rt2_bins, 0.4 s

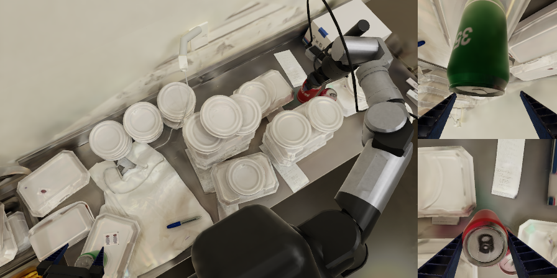R 417 -595 144, 27 1 -96, 4 -100 0, 66. L 288 339 201, 55 -38 -74, 57 82 0, 102. Camera 140 10 1059, 29 -16 -94, -49 -87 0

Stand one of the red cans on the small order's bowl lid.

0 129 128 147 128 128 128 123 132 125 132 129 129 126 0
